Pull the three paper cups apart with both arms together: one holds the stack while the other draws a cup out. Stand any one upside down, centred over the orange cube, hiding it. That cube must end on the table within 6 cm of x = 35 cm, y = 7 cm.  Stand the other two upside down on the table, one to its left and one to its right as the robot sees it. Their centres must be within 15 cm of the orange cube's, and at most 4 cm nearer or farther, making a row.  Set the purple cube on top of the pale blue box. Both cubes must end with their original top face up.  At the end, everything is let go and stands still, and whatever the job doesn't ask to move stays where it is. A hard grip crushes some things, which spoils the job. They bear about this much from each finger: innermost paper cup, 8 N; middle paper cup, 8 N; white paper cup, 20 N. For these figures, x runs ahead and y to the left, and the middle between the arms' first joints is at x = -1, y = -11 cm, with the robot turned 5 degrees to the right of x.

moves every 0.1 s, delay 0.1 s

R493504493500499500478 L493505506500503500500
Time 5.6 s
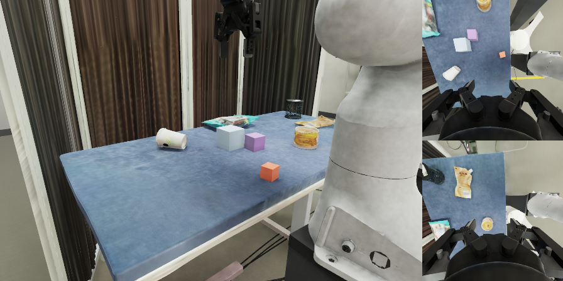C518 R619498472502600501556499417085e682412372 L513498402500600499554499416085e578412304

R485509486500499500478 L486511513500506501500
R469518471500497500479 L471523527499513501500
R455528458500497501494 L457535538498519502500
R445536447499496501500 L445545548496523502500
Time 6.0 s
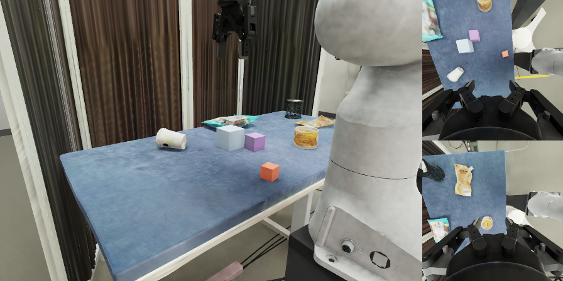C518 R614499469502600501558500418063e682412372 L510499406498600501547502412085e575410307

R442541442499496501500 L439551554495525502500
R442542441499496500500 L436553558494526502500
R443542442498497500500 L436553559495526502500
R442543443498497500500 L436552559495526503500
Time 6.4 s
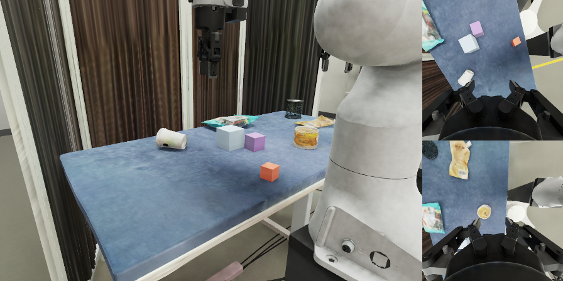C518 R597508452501600503562501422063e682411374 L495511419496600502525503403085e561404327

R442543444497497500500 L436551559496526503500
R441543443497496500500 L436550558497526504500
R441543443496496500500 L436549558497526504500
R439542442496497499500 L439549555498525503500
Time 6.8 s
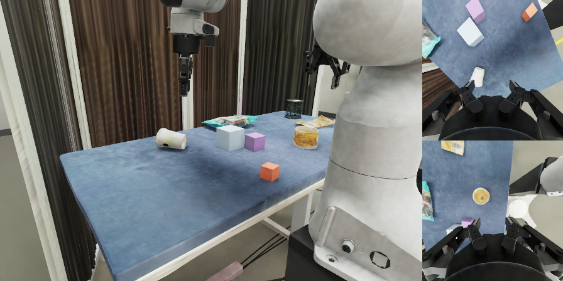C518 R581519436500600504566503425063e675408381 L477525435493600502499502400085e546407351

R437541442496497499500 L443548553498523502500
R435541442495497499500 L448548547499518501500
R435542442495496499500 L454547543500514501500
R439542447496496499500 L464545536501509500500
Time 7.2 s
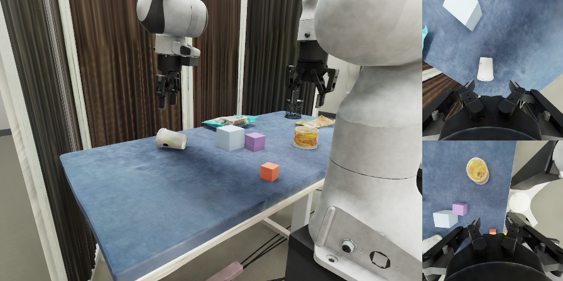C518 R564529419499600503569503428063e661405390 L462537449489599501476499403085e534416369

R442543450497497498500 L472542530501505499500
R448543455497497498500 L480534523501503498500
R453544459496498498500 L485527518
R462543467496499499500 L490517513
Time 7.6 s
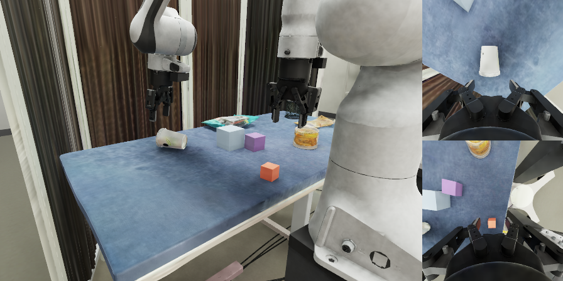C518 R548540406499600503572503431063e643406402 L454548456489599501471498404085e527424378

R470542474497500499500 L494510509
R479535483 L497506506
R485528489 L498505505
R489518494 L499505504
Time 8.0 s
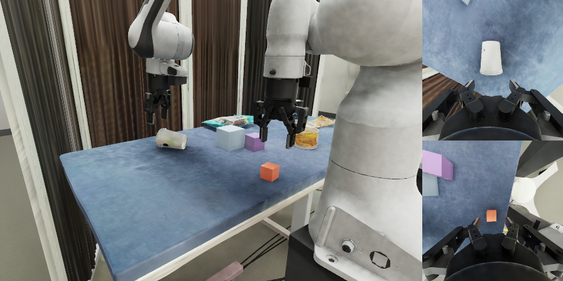C518 R540551398500600499573500432063e629412412 L452550458489599501470498405085e525427380

R493510497 L499506503
R495506498 L499506503
R497504499 L498505502
R497504499 L499504502
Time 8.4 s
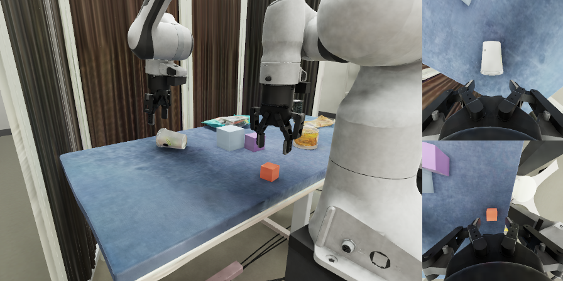C518 R539552397500600499573499431063e625414414 L452551458490600502470499405085e524427380

R498504499 L499502502
R498504499
R499504499
R499503499
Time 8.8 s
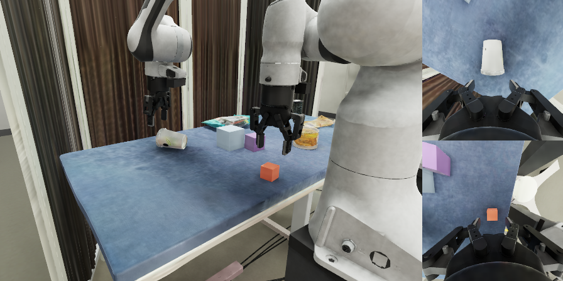C518 R538553397500600500573500431063e625414414 L452552459491600503470500405085e524428381

R499502500
hold
L501499499
L501499499
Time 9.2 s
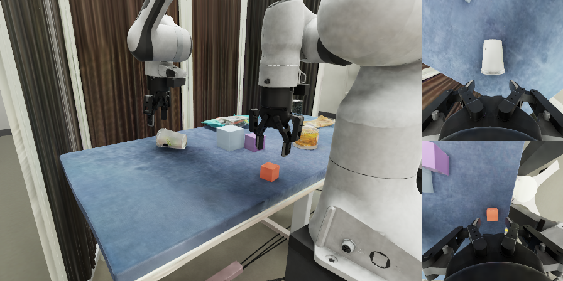C518 R538554397500600500573500431063e624414414 L452552459490600503470500405085e524428381

L501499499
L501499499
L501499499
L501499499
L501499499
L501499499
L501499499
L501499499
L501499499
L501499499
L501499499
L501499499
R500506500 L501507498
R500512500 L501516498
R500520500 L501526498
R500526499 L501535498
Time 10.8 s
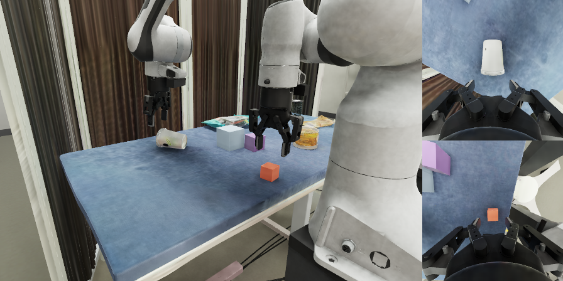C518 R538554397500600501573501432063e623415415 L452552458491600503470500405085e523429381

R500531498 L500541499
R500532498 L499543500
R499530498498502499500 L499538501
R497526498 L498532502
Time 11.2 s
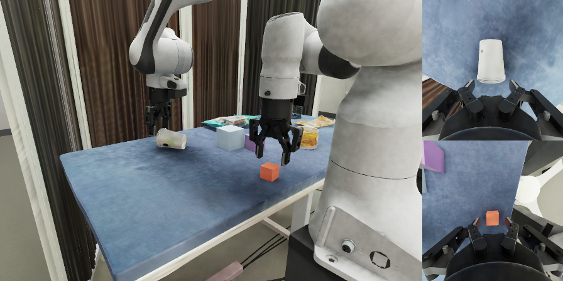C518 R539561397500600501573501432063e619418416 L453562457491600502469499405085e522432384

R496521499 L497524503
R495518499 L497520504
R495513499 L496514505
R495509499 L496510505
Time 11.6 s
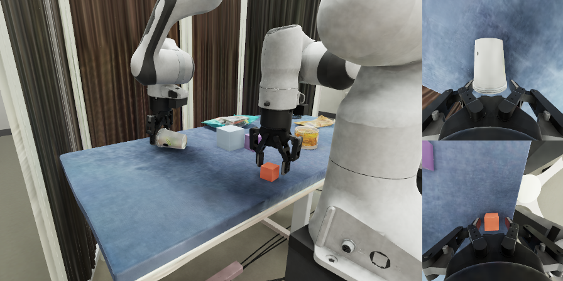C518 R539567397500600500572500431063e616420417 L453568456491600502469499405085e520435386

R495506499 L496507506
R495504500 L496506506
R496504500 L496506506
R498503500 L496506506
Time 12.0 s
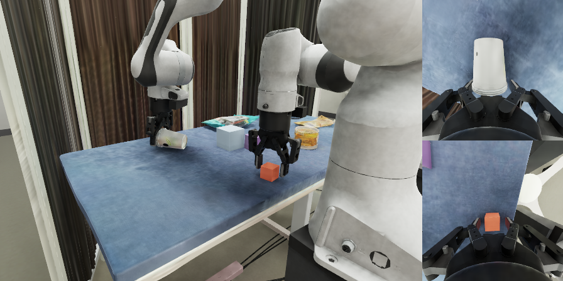C518 R538568397500600500572500431063e614421418 L453569456491600502469499405085e520436386

R499503500 L496506505
L497506504
L498504502
L499502501
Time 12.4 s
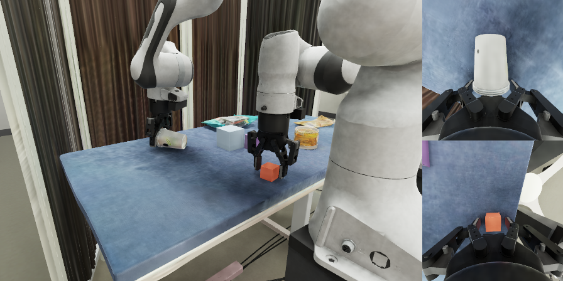C518 R538569397500600500572499430063e613422418 L453570458490600503469500405085e519437386

hold
hold
L501498500
L501498499
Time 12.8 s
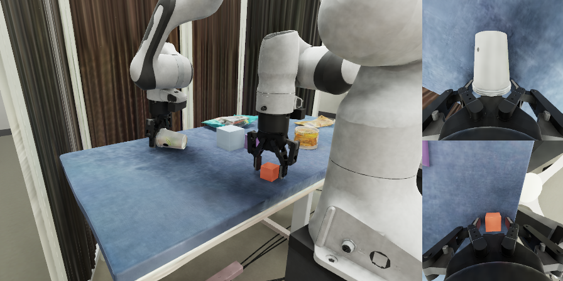C518 R538569397500600499572499430063e613422418 L452571458490600503470500405085e519437387

L501498499
L501498499
L501499499
L501498499
L501499499
L501499499
L501499499
L501499499
L501499499
L501499499
L501499499
L501501499
L501503498
L501503499
L501503499
L501503499
L501503498
R501498500501500500467 L501503498500500500476
R501498500501500500467 L501502498500500500476
R501499500500500500468 L501502498500500500477
R501499500500500500484 L500502499500500500492
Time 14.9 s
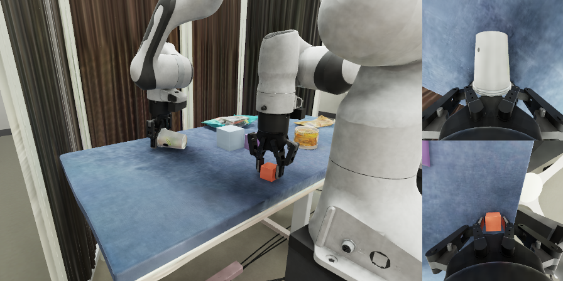C518 R538568397500600500572500431038e613422418 L452571458491600503470500405065e519437387

hold
R502500501
R502500501
R502500501
R502488501 L500490500
R502476501 L500478500
R499463502500489499500 L500460499
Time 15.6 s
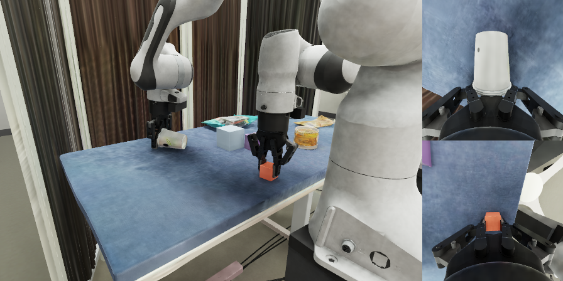C518 R537568397499600500572500431030e614421418 L452571458491600503470500405061e519437386

R497455502500478499500 L501444497500499499500
R493461504499465498500 L505440483497492491500
R490472506499457498500 L510441469495486484500
R487485506498453498500 L514457455495478474500
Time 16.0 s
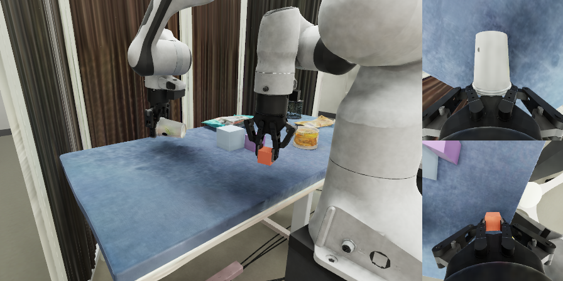C518 R535556398499600503586502449030e620417417 L452559457493600502474500404061e520432383

R483493504497451497500 L515472447496474468500
R480498504497450497500 L514487444498471464500
R477502503497449497500 L513495446500470463500
R475505502497449497500 L512498450504470462500
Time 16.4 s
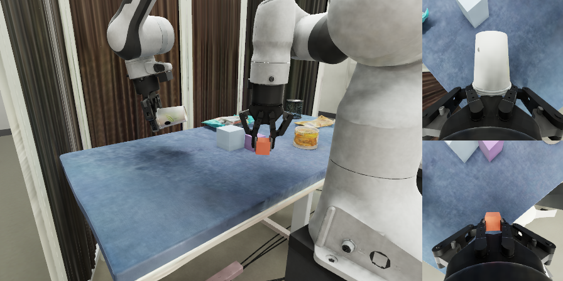C518 R532552401499600504600501497030e622416418 L457551441525597500502500400061e518427373

R474508502496449497500 L513498453507470463500
R473511502496449497500 L513498455512471463500
R472512503496449498500 L514499454515471464500
R473515503496452498500 L515499453518471466500
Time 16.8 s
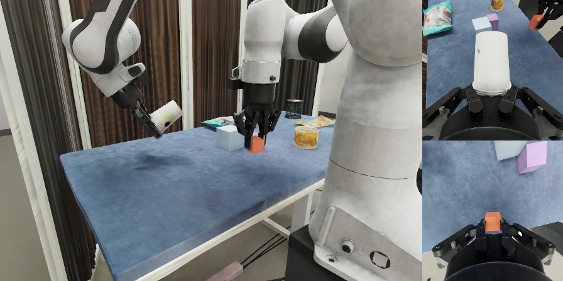C518 R528552403499600504588499547030e620419423 L460551424556581520535499407061e509428364

R474518502496455498500 L515498452521471467500
R479527500496465498500 L515496453524471469500
R482536498495475498500 L514495453526471471500
R486538497495486498500 L512494457526472475500
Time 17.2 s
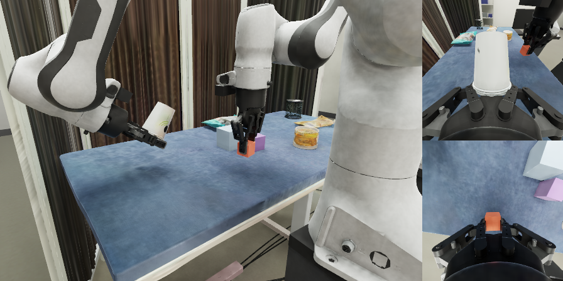C518 R523556405499600504561498579030e615424428 L464552408566552554564499423061e501431352

R488537498496492498500 L510494461526474479500
R488531498496495499500 L507494469524478484500
R487526496497497500500 L505493475521482488500
R487518496497497501500 L502493484517487492500
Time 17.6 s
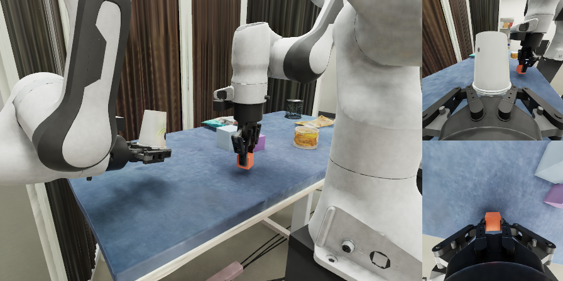C518 R523565405501600502555497584030e611430432 L467552394556523580582498443061e494436340

R487512496497498501500 L500493490514490495500
R487508497497498501500 L498492497510494498500
R488506498498498501500 L498492500507497499500
R488507498498498501500 L497492502505499500500
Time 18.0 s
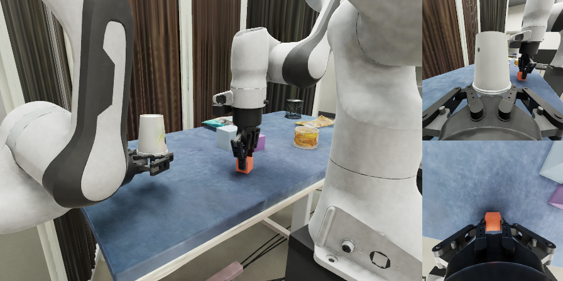C518 R523567405501600502554498584030e609431432 L469552390549511587587498451061e491439334

R489507497498498501500 L497492503504500501500
R490507497 L497492502504500501500
R493506498 L497492502504500501500
R496505499 L497494502503500501500
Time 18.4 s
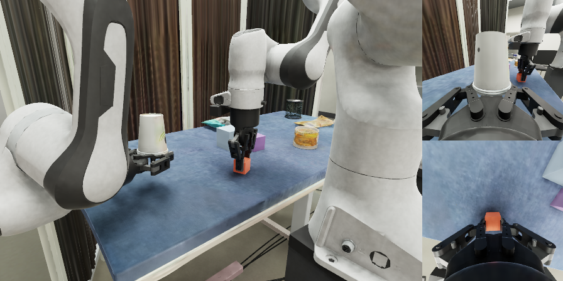C518 R521567404500600501553499585030e608433433 L469552390548509587588498452061e491439334

R498502500 L497496500
L497498500
R500497500 L497499499
R501497500
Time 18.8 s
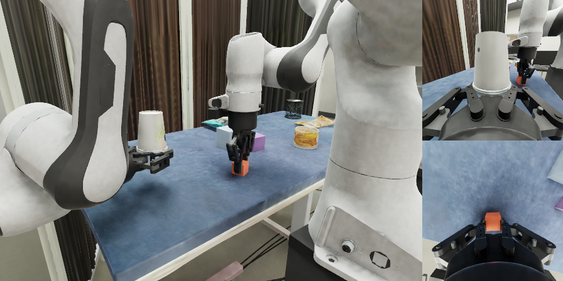C518 R520569404501600500553500585030e607434434 L468550390548507588588500452061e491439334

R501497500
R502497500
R502497500
R502497501
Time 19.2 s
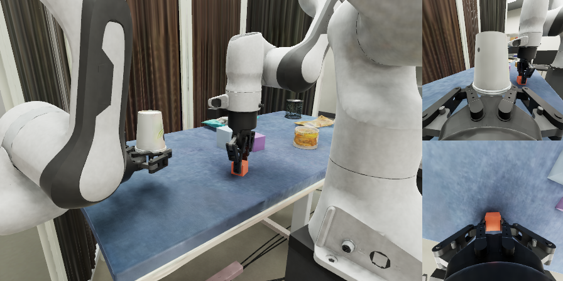C518 R519569404500600500552500585030e607434433 L468550390548507587588500452061e491439334

R502497501
R502497501
R502498501
R502498501
R503498500
R503499500
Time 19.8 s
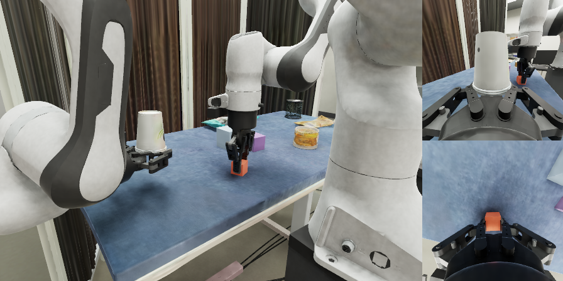C518 R519568404500600500552500585030e607434433 L468550390548508587588500452061e491439334

R503500500
R504500500
R503500500
R503500500
hold
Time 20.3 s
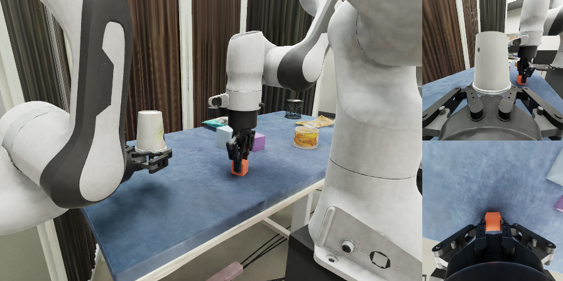C518 R520568404500600500552500585030e607434433 L468550390548508587588500452061e491439334

hold
hold
hold
hold
R500500500499501500524
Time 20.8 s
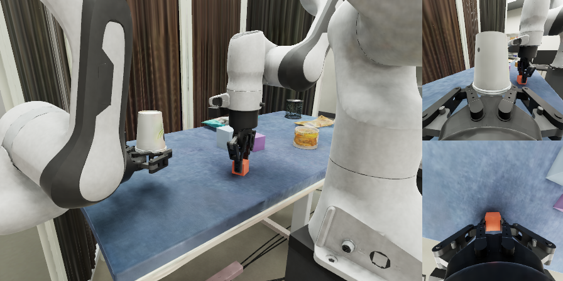C518 R520568404500600501552499585030e608434433 L468550390548508587588500452061e491439334

R500500500499501500524
R500500500499501500524
R500500500499501500511
R500490500
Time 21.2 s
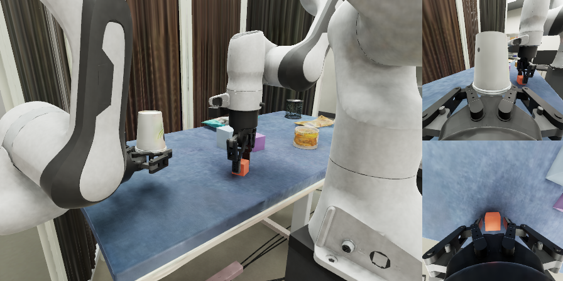C518 R520568404500600501552499585054e608433433 L468550390548508587588500452061e491439334

R500479499
R500459498
R502443498
R497433498502493502525
